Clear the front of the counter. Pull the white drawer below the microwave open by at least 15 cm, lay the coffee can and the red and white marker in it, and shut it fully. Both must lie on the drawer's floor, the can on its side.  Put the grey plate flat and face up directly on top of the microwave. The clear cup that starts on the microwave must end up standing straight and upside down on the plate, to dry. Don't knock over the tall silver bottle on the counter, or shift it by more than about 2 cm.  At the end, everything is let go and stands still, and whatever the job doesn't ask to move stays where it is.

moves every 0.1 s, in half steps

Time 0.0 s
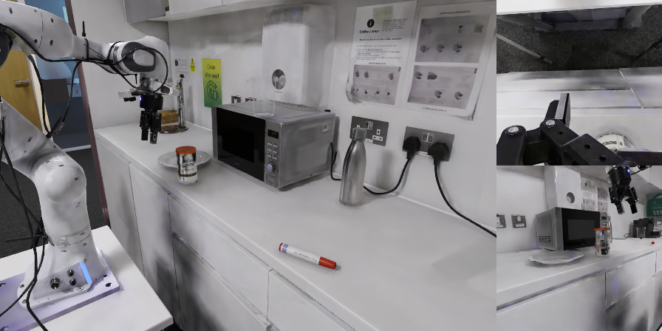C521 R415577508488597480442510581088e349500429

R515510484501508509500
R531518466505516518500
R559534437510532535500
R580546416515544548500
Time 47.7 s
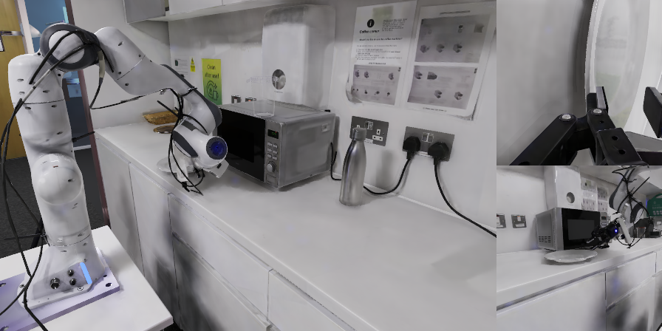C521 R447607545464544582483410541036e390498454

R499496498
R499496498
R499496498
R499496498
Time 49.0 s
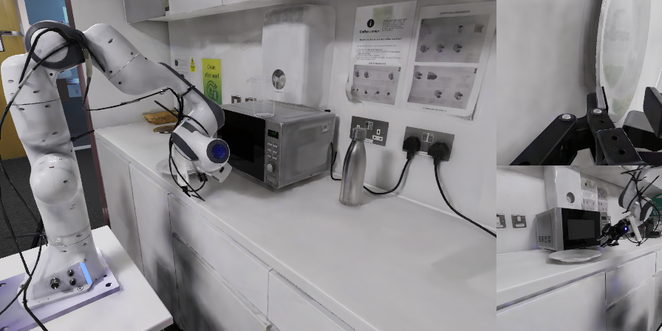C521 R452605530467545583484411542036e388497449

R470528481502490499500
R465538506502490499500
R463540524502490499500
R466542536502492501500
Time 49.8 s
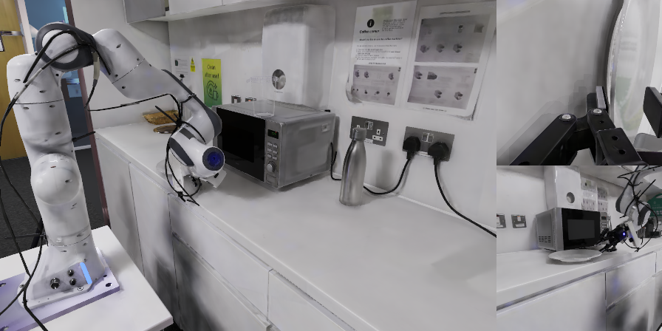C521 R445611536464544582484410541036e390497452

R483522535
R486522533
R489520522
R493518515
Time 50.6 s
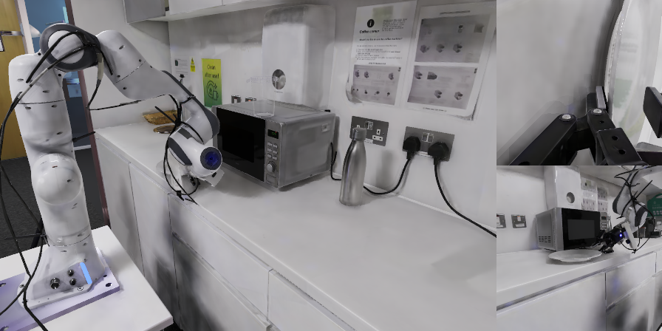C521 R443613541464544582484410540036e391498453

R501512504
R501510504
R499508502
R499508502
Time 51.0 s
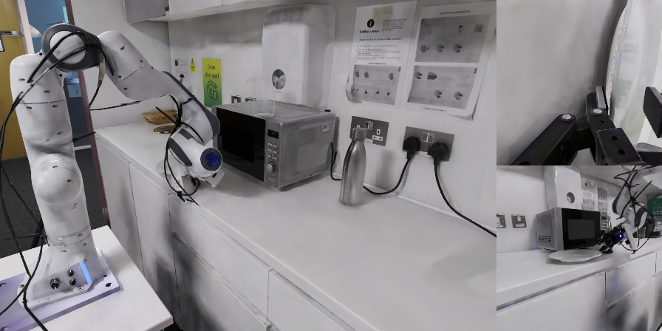C521 R443613541464543583483410540035e391498454

R499508502
R498508499
R498508499
R498508499
R498508499
R498508499
R497508497
R497508497498500499464
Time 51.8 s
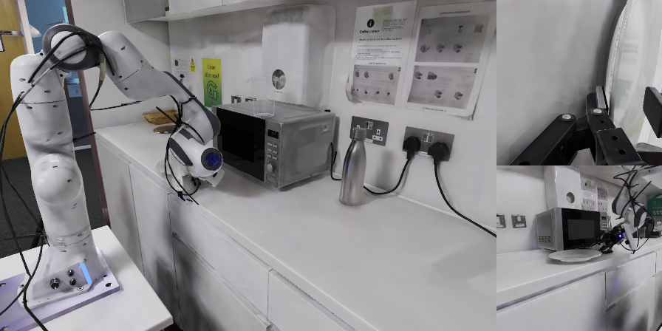C521 R443613541464543582482410540034e391498454

R497508497498500499464
R496506499500500500468
R498498499500500500478
R496492499500500500488
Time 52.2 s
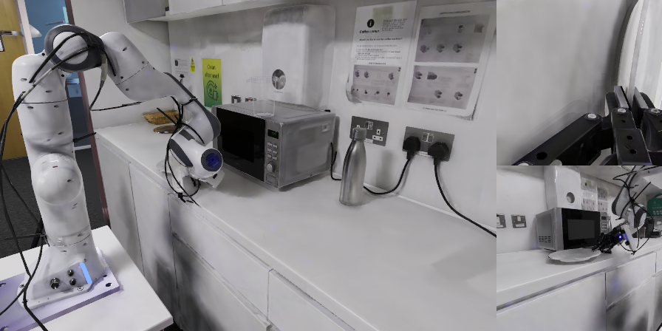C521 R443615541464544582482410540007e392498455

R496492499502500501493
R496492499502500501493
R496492499502500501493
R496492499
R496492499
R496492499
R496492499
R497466497509500505493
R497440495517500507493
R497408491522500509493
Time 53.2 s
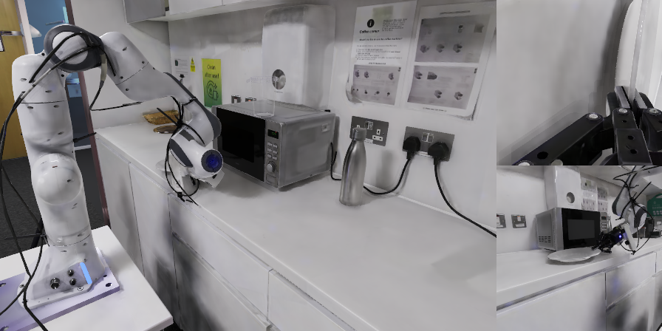C521 R443612542463541583484409538005e392498454

R498382487527500508495
R489344482527500506495
R479310479526498504495
R470286476522498503495
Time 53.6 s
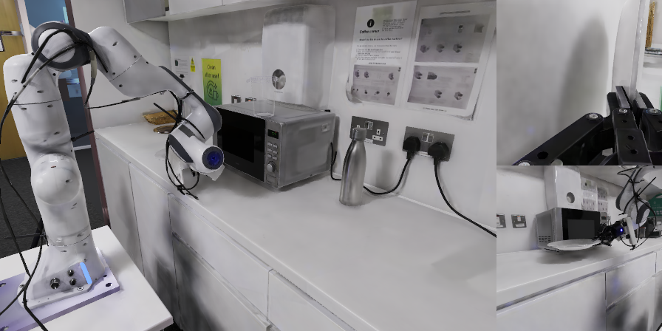C521 R443598541462532587485405528005e386497449

R459272471518498501495
R469268478518502497495
R482272484519506493495
R511288497519516491495
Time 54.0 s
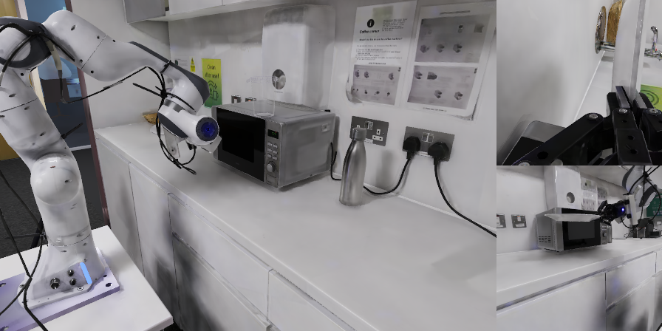C521 R441571541464526590482404521005e370495439

R537304509519524493495
R580338520513540500495
R610366529505554506495
R632398532498564514495
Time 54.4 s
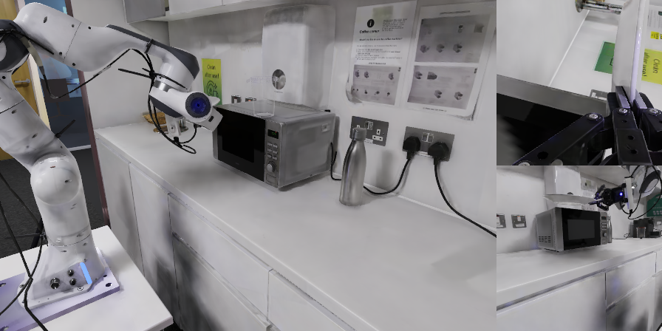C521 R452553544483524596483404521005e361496435

R643416531494570519495
R634428526494566519495
R625436523497558518495
R601452525500540515495
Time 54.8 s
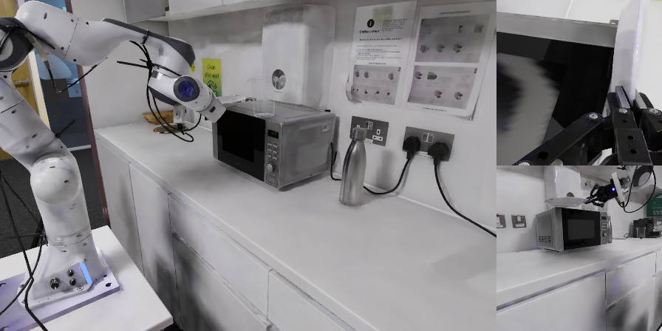C521 R470549548511530595497405531005e361496437

R584466526503528511495
R569480527506516508495
R563488528507510504495
R552492522508508502495
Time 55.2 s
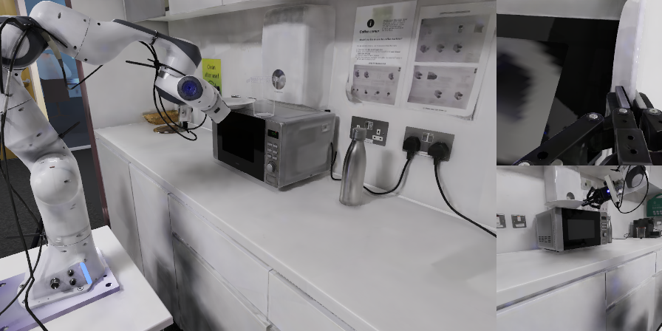C521 R477551552517531594504405531005e366495441

R543496515506506500495
R535500509504506499495
R528504504
R523502501
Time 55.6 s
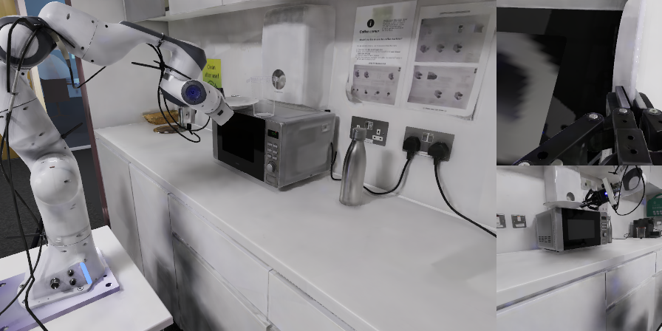C521 R479552553518529594504404529005e369495443

R521502500
R519502500
R519502500
R519502500
R519502500
R518502497
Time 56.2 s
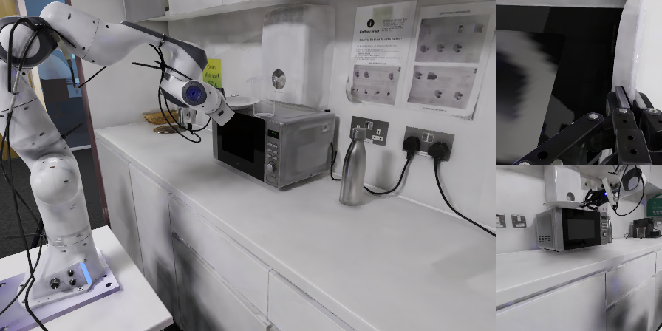C521 R480552554518528594504404528005e370495443

R516502496
R511502497
R507502496
R503502497
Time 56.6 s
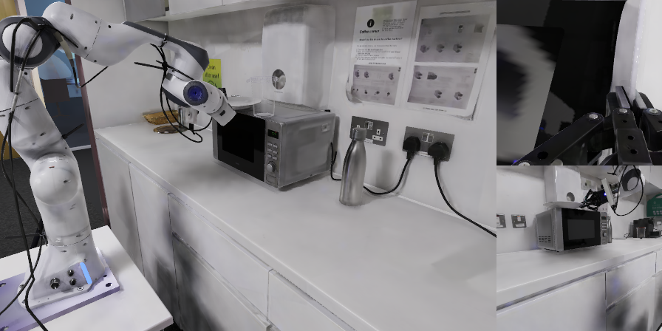C521 R482552554519528594504404528005e370495444

R501504496
R501504496
R501504496
R501504496
R501504496
R501504496
R501502496
R501502496
R499502496
R499502496498500499527
R499504496498500499527
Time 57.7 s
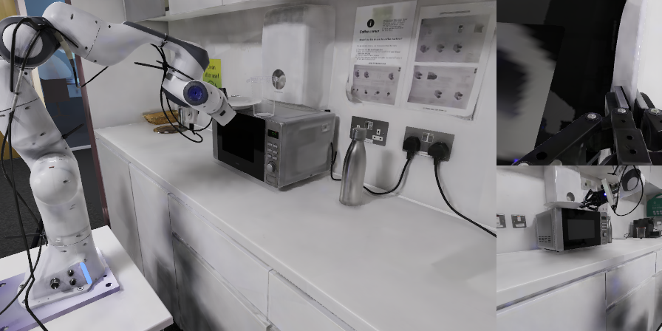C521 R482552553520529594505404529012e371495444

R499502498498500499525
R491492503501496498515
R488484507502496499505
R488482507
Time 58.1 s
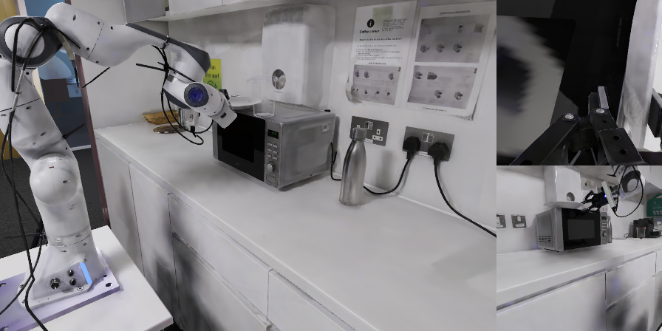C521 R483554553520530593505405530032e371495445

R488482505
R489482503
R491486503
R493492502
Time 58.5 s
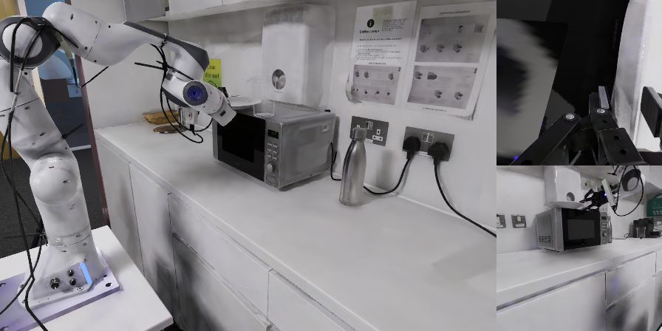C521 R482552553520529594503404529031e370495444

R496498501
hold
R495498475
R490494451
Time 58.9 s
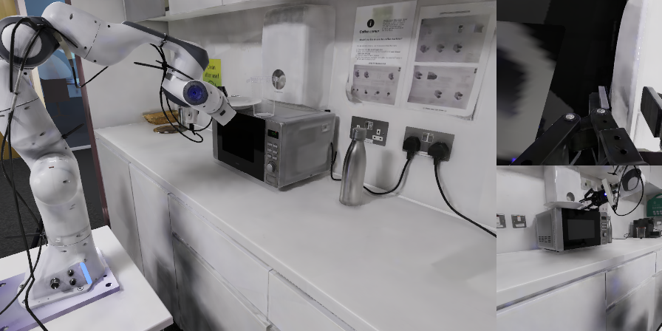C521 R482552553519529594503404529031e370495443

R489486432504504507506
R487480419506508514506
R497476428517516532525
R504476439525524547520
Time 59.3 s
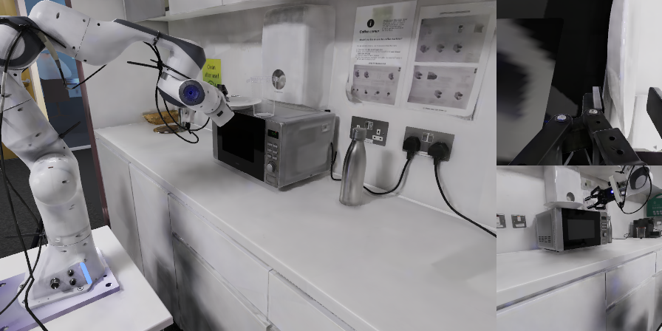C521 R482549543521526594513404524045e365495440

R519476445538534566540
R530474449547542579536
R538480436555544588527
R544484426560546591518
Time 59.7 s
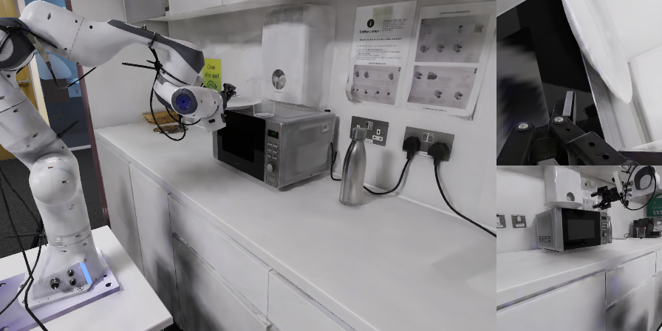C521 R486545536530515594551414498083e363496437

R552494418562544592508
R557500417564542591500
R565506430564538586500
R571508444563536582500
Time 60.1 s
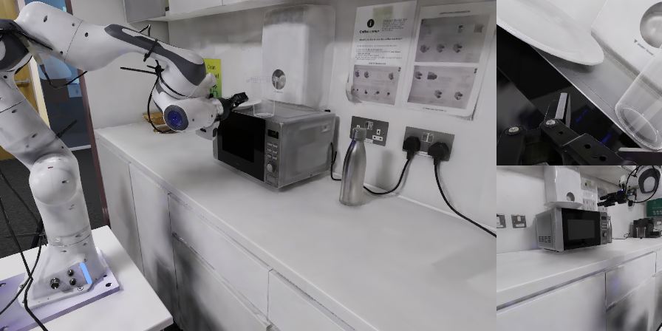C521 R494544525545503589578450463087e363496435

R576512463557530574500
R583520475554528569500
R576522485544522555500
R569520492535518544500
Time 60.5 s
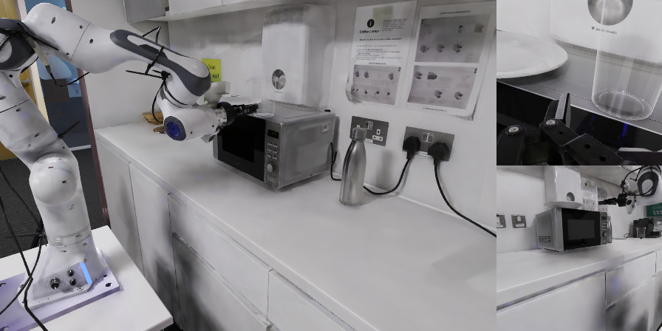C521 R503545520555497583582487445087e366495437

R551514499520512529500
R537510501511508518500
R527506502507508511500
R521506500504506507500
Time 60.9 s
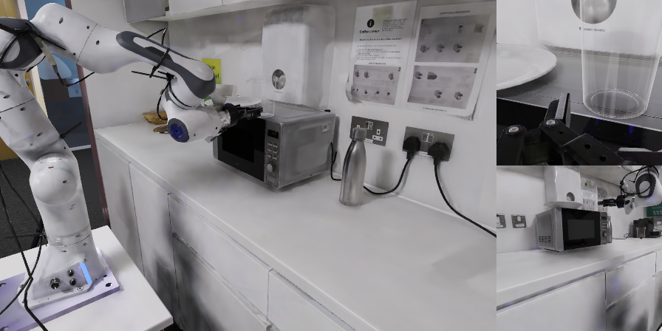C521 R506546521557496582582496443087e369495438

R519508500502506507500
R520508498502506507500
R517508499501506504500
R513508500
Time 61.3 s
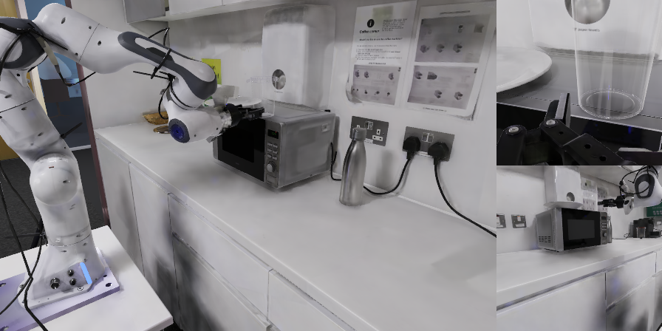C521 R507546520558496581581499441087e370495438

R508506500
R504502499
hold
hold
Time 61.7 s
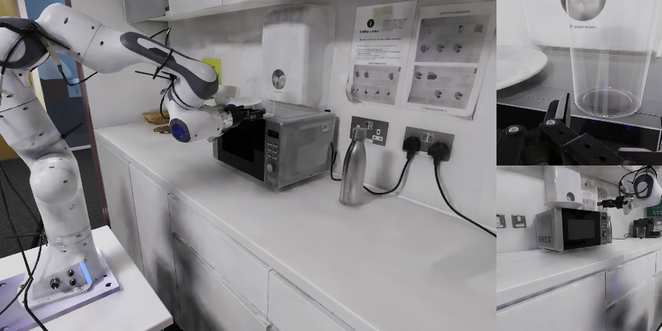C521 R509547521559497580581500441087e371495439

hold
hold
hold
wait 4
R504502516
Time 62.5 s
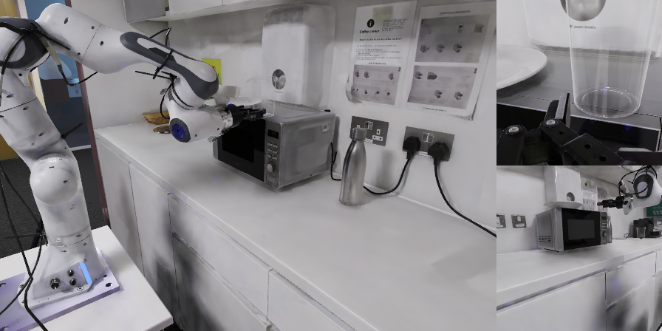C521 R509547521559497580580499441087e371495439

R512502531
R520502544
R530504551
R537506551
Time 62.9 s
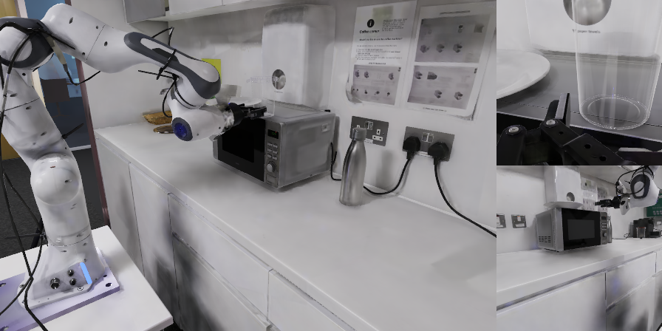C521 R510546525559496580580499441087e374495441

R541508550
R538508545
R537508543
R534506540
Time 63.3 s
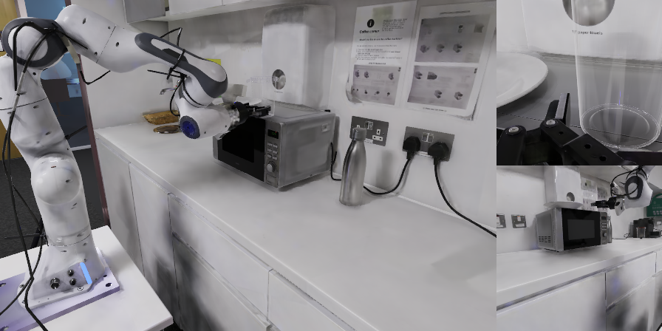C521 R514546531559496581581499441087e379495444

R533504537
R531504535
R531504535
R523506526
